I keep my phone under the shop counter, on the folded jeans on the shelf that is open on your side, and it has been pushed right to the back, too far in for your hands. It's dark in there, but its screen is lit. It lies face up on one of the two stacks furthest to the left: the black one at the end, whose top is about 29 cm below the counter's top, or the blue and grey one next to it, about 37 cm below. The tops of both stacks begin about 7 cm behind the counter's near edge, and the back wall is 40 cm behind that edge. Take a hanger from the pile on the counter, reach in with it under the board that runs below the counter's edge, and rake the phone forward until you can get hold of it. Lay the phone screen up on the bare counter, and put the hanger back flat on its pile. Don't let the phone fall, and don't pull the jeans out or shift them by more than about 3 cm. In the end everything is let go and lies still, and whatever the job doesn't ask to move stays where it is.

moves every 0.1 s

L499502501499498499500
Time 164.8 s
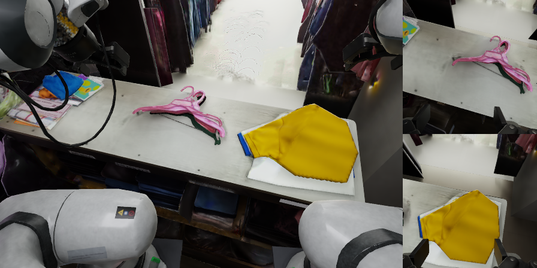C550 R587576364507587549600497491090e553535216 L437582375505589546600498494090e440534225

L499504503498497497500
L497509507494492493500
L496514511491488490500
L494520517487483485464
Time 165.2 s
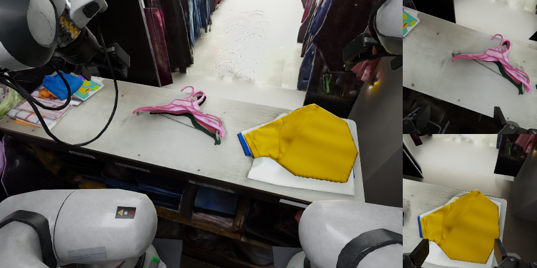C550 R587576364507587549600497491090e553535216 L437585376507590542600492501090e440531228

L492523523483479482464
L490526527481477479464
L490528530480475479481
L490529531479474478500
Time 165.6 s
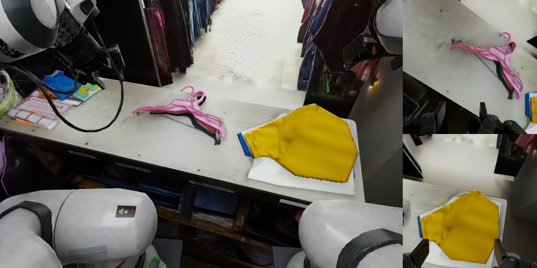C550 R587576364507587549600497491090e553535216 L435594382517594530593475526053e440520243

L490529531479474479500
L490529531479474479500
L490529531480474479500
L490530531481473479500
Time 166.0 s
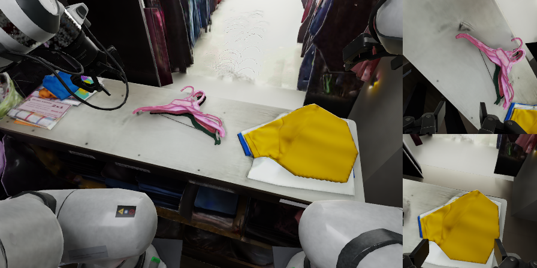C550 R587576364507587549600497491090e553535216 L432604389530594518576465554053e438511264

L490531531481473479500
L491531531482473479500
L491532531482473479500
L491532532483472479500
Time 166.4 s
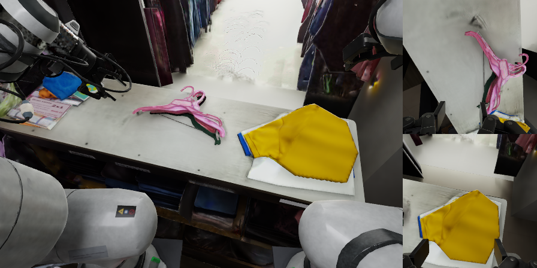C550 R587576364507587549600497491090e553535216 L429615397545588513550463579053e437508284

L490533533483472479500
L490534533483472479500
L489535533484472479500
L487536534484472479500
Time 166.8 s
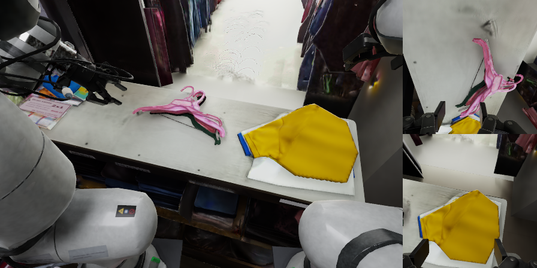C550 R587576364507587549600497491090e553535216 L427626405558580514518471594053e435510304

L486537534485472479500
L485537533486473478500
L485537533487473478500
L486534531488475480500
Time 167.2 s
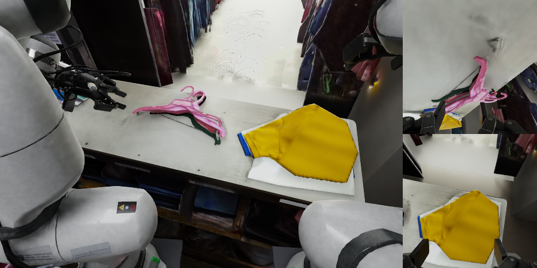C550 R587576364507587549600497491090e553535216 L424638412569569522486484598053e432517321

L486531529489477481500
L489524525492481484500
L491518523494484486500
L494511518496488489500
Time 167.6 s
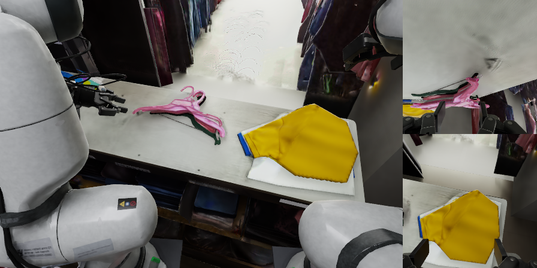C550 R587576364507587549600497491090e553535216 L420647417573562528467495594053e429523332

L496504515498491491500
L498498512499494494500
L499495509500496495500
L500493508501498496500
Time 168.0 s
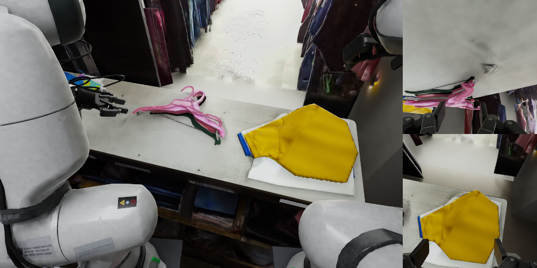C550 R587576364507587549600497491090e553535216 L419650419574560531462500592053e428526335

L501493507501498497500
L501493507501498497500
L501494506501498497500
L501495505501499497500
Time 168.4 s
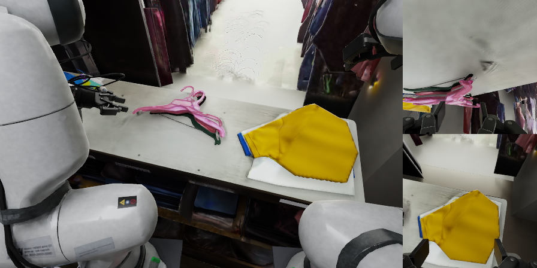C550 R587576364507587549600497491090e553535216 L420649421575558532461500592053e428526335

L500497503
L499499502
hold
hold
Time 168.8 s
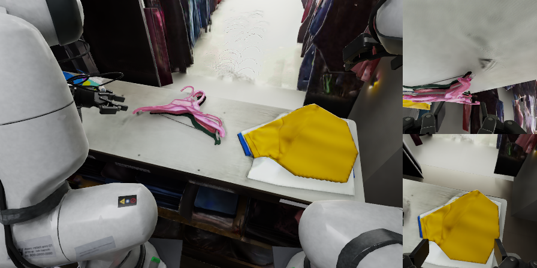C550 R587576364507587549600497491090e553535216 L419648421575557533460500592053e427526335

hold
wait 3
L504504501
L509509503
L516517506
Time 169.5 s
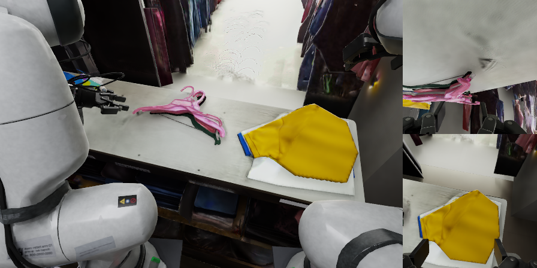C550 R587576364507587549600497491090e553535216 L420648422576557533460500592053e427527336

L522525509
L523529510
L521530510501500503500
L517526508501501504500
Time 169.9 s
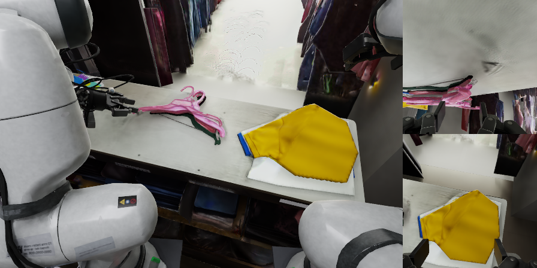C550 R587576364507587549600497491090e553535216 L427654424577555533459503591053e428530339

L513522507502501504500
L508516505502501504500
L504511503502501504500
L501508502502501504500
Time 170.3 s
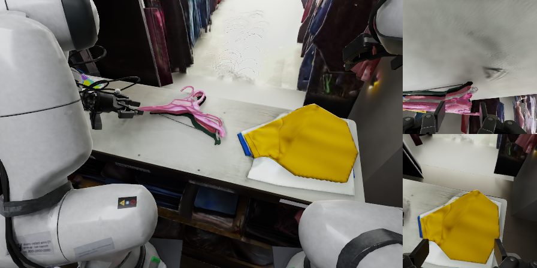C550 R587576364507587549600497491090e553535216 L431659426577556532459503591053e429532342

L499505501502501504500
L499505500502501503500
L499505500502501503500
L499505500502501503500
L499504500502501503500
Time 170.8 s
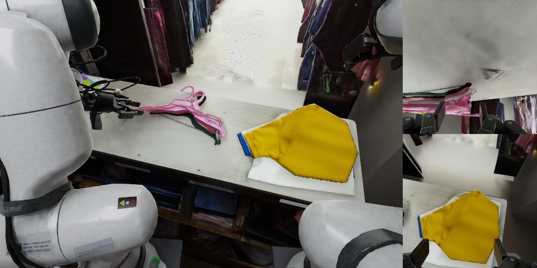C550 R587576364507587549600497491090e553535216 L431660426576556533460501592053e429532342

L500503499501500502460
L501502499500500501460
L500500498500500501460
L500500498500500500464
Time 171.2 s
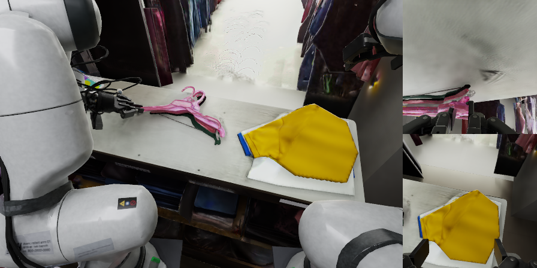C550 R587576364507587549600497491090e553535216 L431661427575557533460500592020e429532342

L499496496500500500479
L498492496500500500480
L497481494500500500480
L497470492
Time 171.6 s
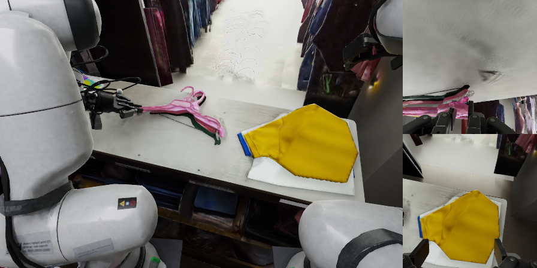C550 R587576364507587549600497491090e553535216 L430661427575557533460500592020e429532342

L497461490
L499455486
L501460484
L503467482496502499490
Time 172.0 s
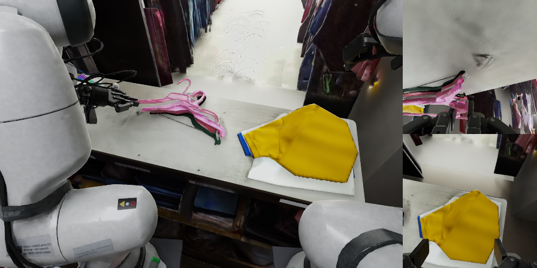C550 R587576364507587549600497491090e553535216 L428651428574557536458496591020e430528337

L505477483496502498490
L505485484496502498490
L505490485496502499490
L504492486496502499490
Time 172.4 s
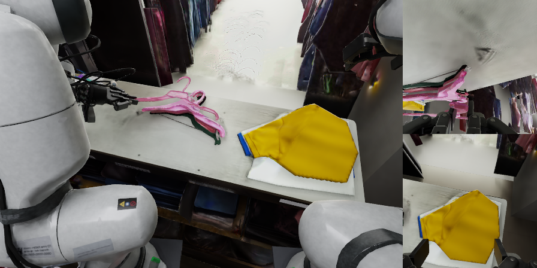C550 R587576364507587549600497491090e553535216 L428649427574557536458496591020e430526335

L504491487496502499490
L504491488496502499490
L503491490497502499490
L502492493
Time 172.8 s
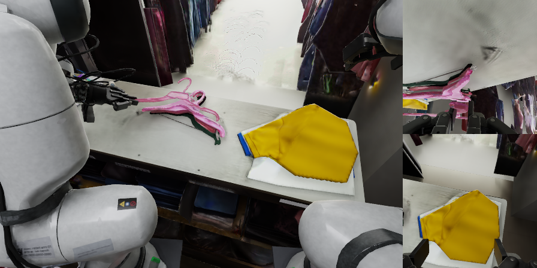C550 R587576364507587549600497491090e553535216 L429647424575557534460499591020e430525334

L501495495
L501499498
hold
L500502501
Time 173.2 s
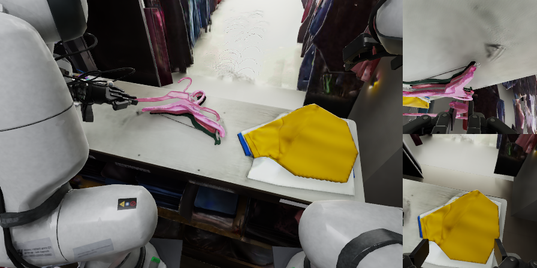C550 R587576364507587549600497491090e553535216 L429646423575557533460500592020e430524333

L499502501
L499502502
L499502502
L499502502
L499502502
L499502502
L499502502
L495503499
L490505496500499500490
L477508486501498499490
L464511477501496498490
L449515464503495497490
L440517454504493496490
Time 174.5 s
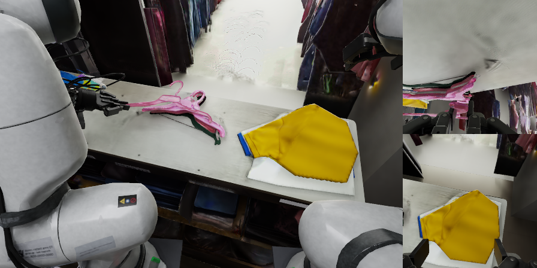C550 R587576364507587549600497491090e553535216 L419649417574556536456501590020e426525333

L436518448505492496490
L436518445506491497490
L438517443506491498490
L440517443506491498490
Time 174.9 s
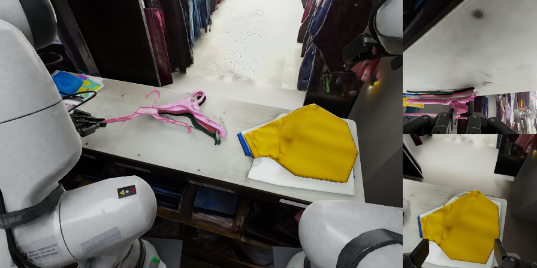C550 R587576364507587549600497491090e553535216 L398654401572552546447499584020e417527331

L443516441507490498490
L444516441507490499490
L445516438507489500490
L447516437507488501490
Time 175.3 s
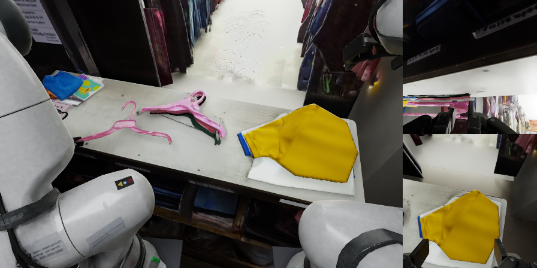C550 R587576364507587549600497491090e553535216 L383658385568549556438497578020e407530329

L448515436507488501490
L450515435508487502490
L451516434508487503490
L451517433508486504490
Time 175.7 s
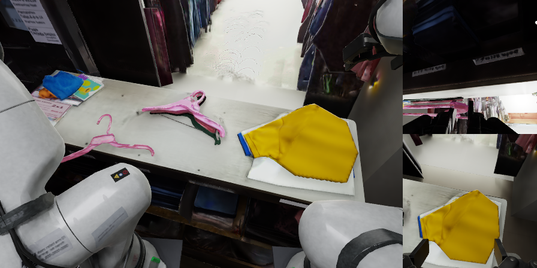C550 R587576364507587549600497491090e553535216 L365663362557545569426491567020e396535323

L451520434508486505490
L450523435508485506490
L449531438507483508490
L448538441507481510490
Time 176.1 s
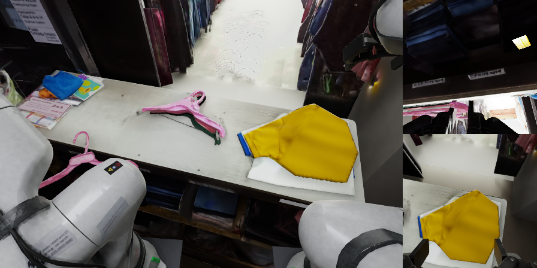C550 R587576364507587549600497491090e553535216 L354668343546544577418486556020e386540315

L450552452507479512490
L453563462507478513490
L460576481506479514490
L465586496505480515490
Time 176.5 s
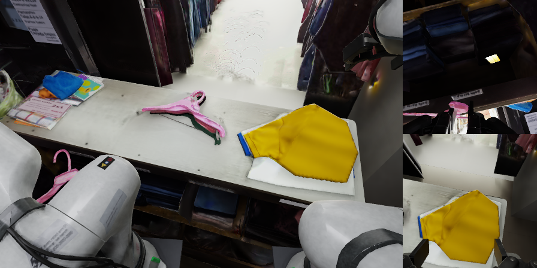C550 R587576364507587549600497491090e553535216 L341685328520543588410473534020e374554308

L471590513504481515490
L475590525503482515490
L479583539505482515490
L481576549506482515490
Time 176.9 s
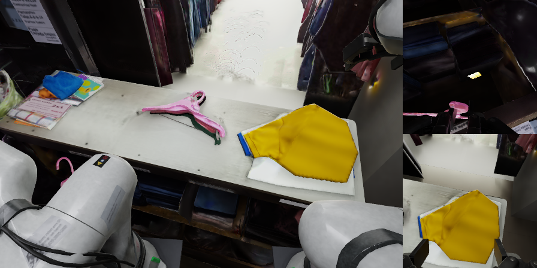C550 R587576364507587549600497491090e553535216 L336707334502540592409462519020e368569306

L483562560509482515490
L484552566511482514490
L484537572512482515490
L482527574513482515490
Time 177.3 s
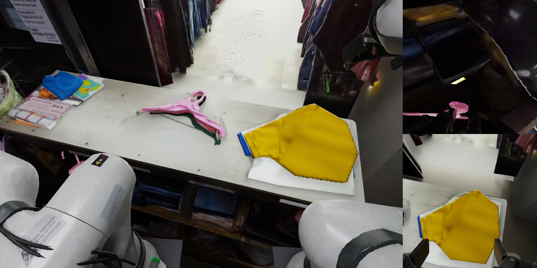C550 R587576364507587549600497491090e553535216 L334723359481526595414448497020e366587309

L479516576513482515490
L477508577513481515490
L475502575511480516490
L474499573510479516490
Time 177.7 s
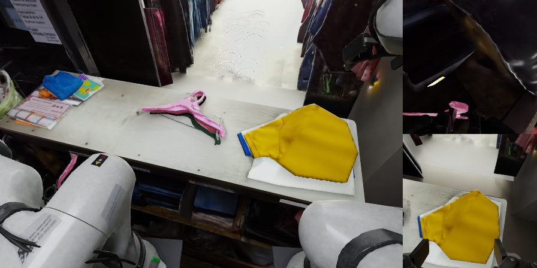C550 R587576364507587549600497491090e553535216 L329723384464510593424439477020e367598312

L475498566507480515490
L477499560505480515490
L479501551503482513490
L481502545502482512490
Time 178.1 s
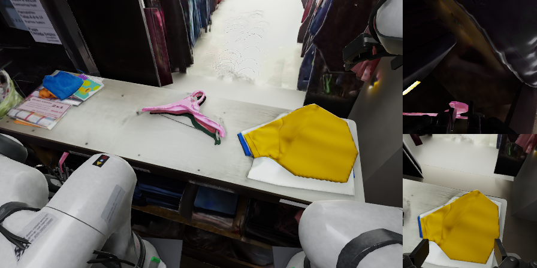C550 R587576364507587549600497491090e553535216 L323720404450497586438432461020e371605317

L484503535500484509490
L485504528499486508490
L488506517499488505490
L490507510498490504490
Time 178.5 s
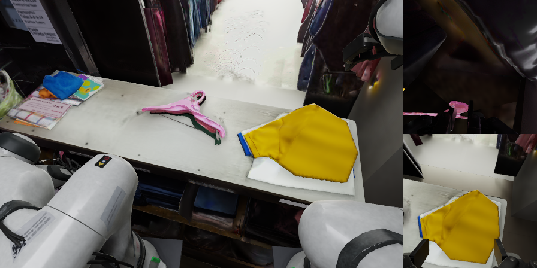C550 R587576364507587549600497491090e553535216 L321718414442491581447428454020e374611321

L493509503498492502490
L495510499497493501490e502510497
L496510497497494500490e501508496
L496509496497494500490
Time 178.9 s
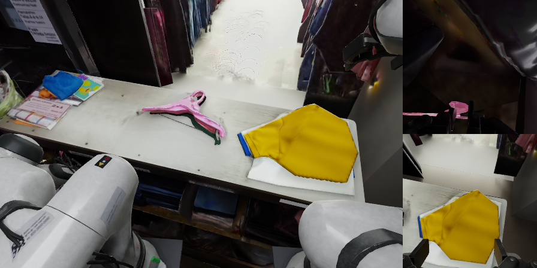C550 R587576364507587549600497491090e553535216 L320718415441490580449428453020e374612321

L496509496497494499490
L496509495497495499490
L496508496498495499490
L497506497499496499490
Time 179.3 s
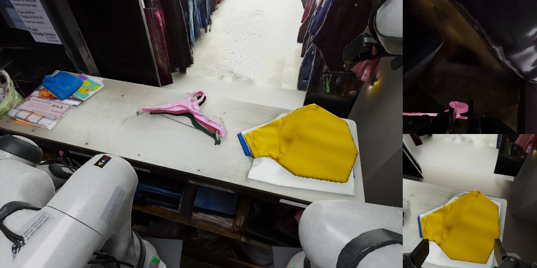C550 R587576364507587549600497491090e553535216 L319720414438491578451427453020e374613320

L498504498
hold
hold
hold
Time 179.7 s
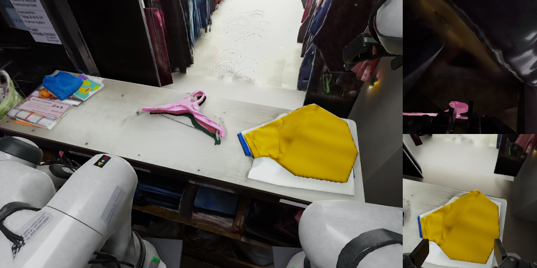C550 R587576364507587549600497491090e553535216 L319720414437492577451427452020e374614320

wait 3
L497496505499502503490
L493494509498503505490
L490495515497504508490
L491499520496505510490
L495502519495507510490
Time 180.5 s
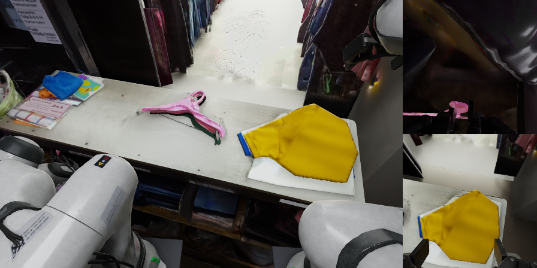C550 R587576364507587549600497491090e553535216 L315719416438490578455423455020e375614321

L499505517495507510490
L502505513496507509490
L503504510496507507490
L504502508497506505490
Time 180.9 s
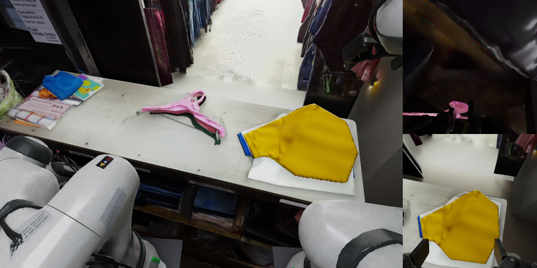C550 R587576364507587549600497491090e553535216 L313720419440490579459419459020e377617323

L505501507498506504490
L506500506499505503490
L507500506499505503490
L508501505499505502490
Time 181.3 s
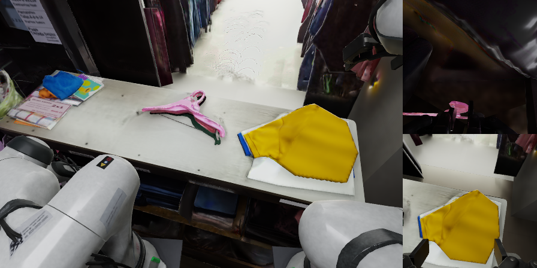C550 R587576364507587549600497491090e553535216 L313720419441490580460417460020e377617323

L507501505499505502490
L506501503500504501490
L504501502
L503502500
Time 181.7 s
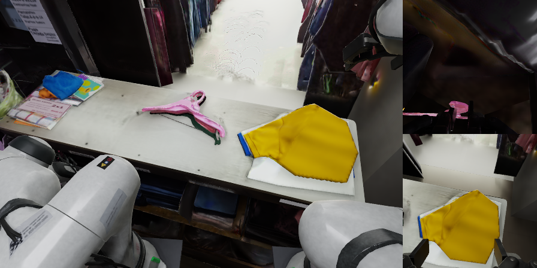C550 R587576364507587549600497491090e553535216 L314720421444489582461416462020e378617324

L502502499
L502501499
hold
hold
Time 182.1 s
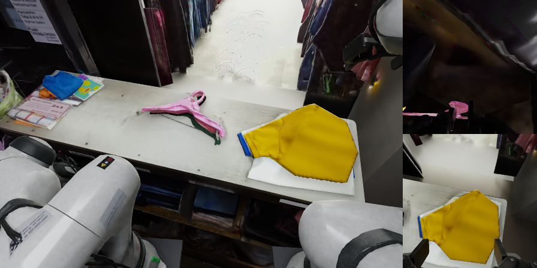C550 R587576364507587549600497491090e553535216 L314720421444489582460417462020e378618324

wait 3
L500499496
L500499492499499498490
L500499487498499497490
L501499482498498496490
L501497476497498495490
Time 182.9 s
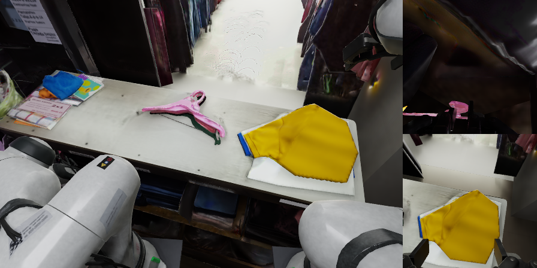C550 R587576364507587549600497491090e553535216 L315721419444490582459418462020e377617323

L501495471496497494490
L501493466494497493490
L502491463494497493490
L503489461493497493490e477457477
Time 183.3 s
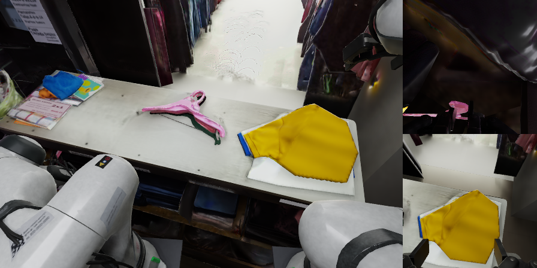C550 R587576364507587549600497491090e553535216 L315721412442494581455419462020e374612321

L504489459493497493490e478457476
L506489459493497493490
L507489460493496493490
L508488463493497494490
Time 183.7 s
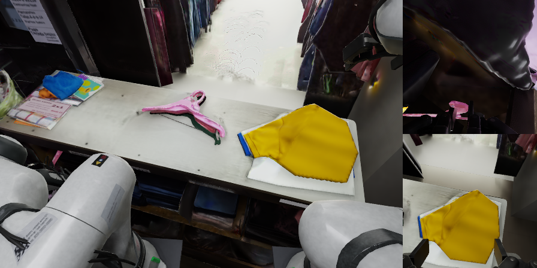C550 R587576364507587549600497491090e553535216 L315720402440500580451421463020e370605316

L508487465492497495490
L507488471493498496490
L507489476493498497490e489470481
L506490483494499498490e492477484
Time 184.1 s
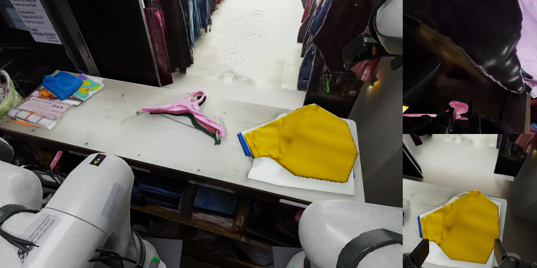C550 R587576364507587549600497491090e553535216 L316719395439504579448422465020e368600313

L505491489495499499490
L504492493496499500490
L503493496496499500490
L503493497496499500490
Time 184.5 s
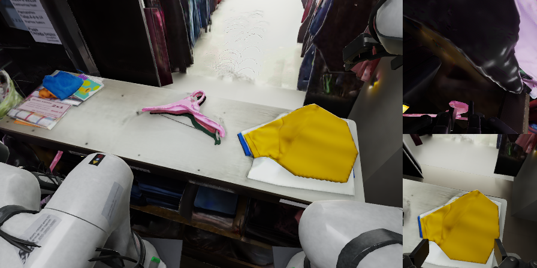C550 R587576364507587549600497491090e553535216 L317719393439506579448422466020e367598311

L503493497496499500490
L502493497497499500490
L502495496
L501498496
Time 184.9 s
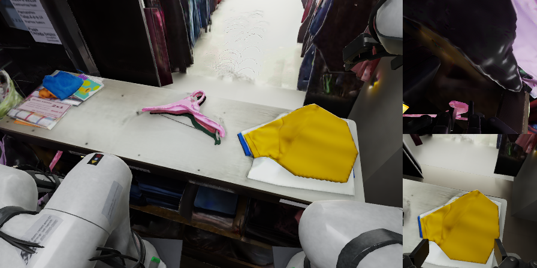C550 R587576364507587549600497491090e553535216 L317717393439508579448421467020e366596309

L500500497
hold
L499502501
L499502501
L499502501
L499502501
L499502501
L499502501
L499502501
L499502501
L500505496501498499490
L502509491502497497490
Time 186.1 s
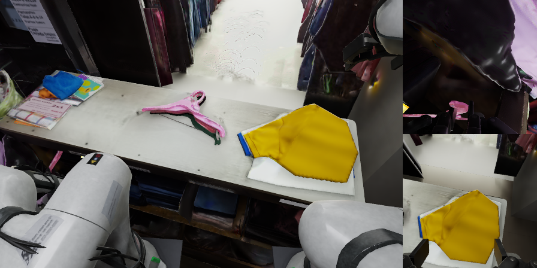C550 R587576364507587549600497491090e553535216 L318717392438509578448421468020e366595309

L502512483503495495490
L502514475503493494490
L501513468503492493490
L500510463502491493490
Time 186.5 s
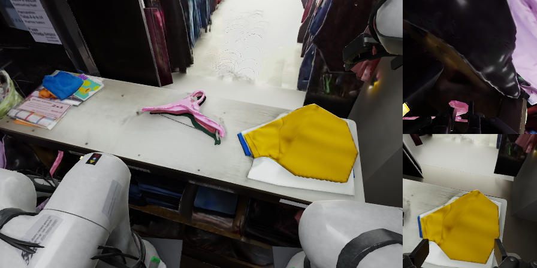C550 R587576364507587549600497491090e553535216 L318721387436510576446424465020e365597306

L499506462502492494490
L498502463501492495490e494495477
L498499470501493496490e495494480
L499496477501494497490
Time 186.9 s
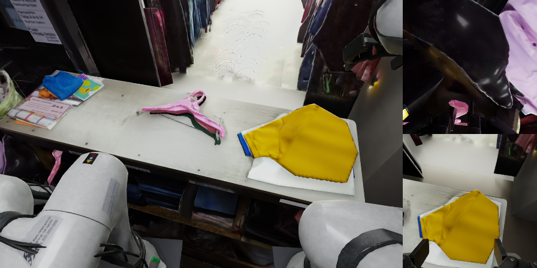C550 R587576364507587549600497491090e553535216 L318723379433513573444426462020e364597302

L500494486502496498490
L501492493502498499490
L501491497
L500491498
L500491498
L500491498
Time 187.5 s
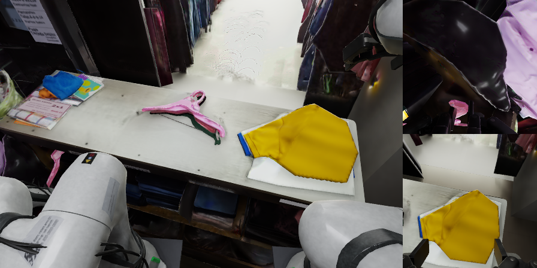C550 R587576364507587549600497491090e553535216 L318724376431514571444427461020e364597300

L500491498
L500491499
L500492500
L500494500
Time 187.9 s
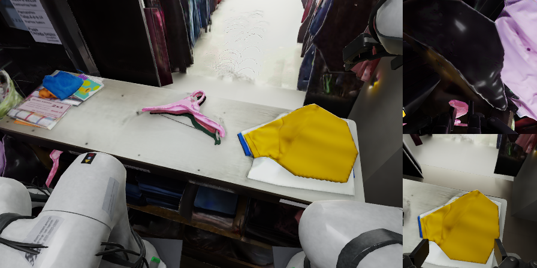C550 R587576364507587549600497491090e553535216 L318722375431513571445427459020e364596299

L500497501
hold
hold
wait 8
L504501503502499498490
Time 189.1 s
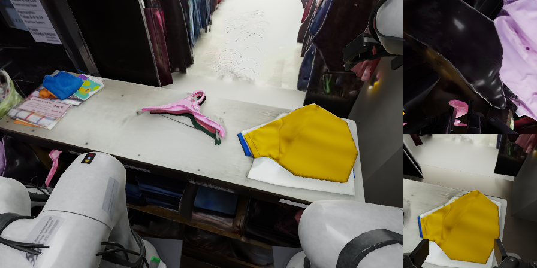C550 R587576364507587549600497491090e553535216 L318721375431513571444428459020e364596299

L508500505503499497490
L523503507504499493490
L535507506505500490490
L551513496503504486490
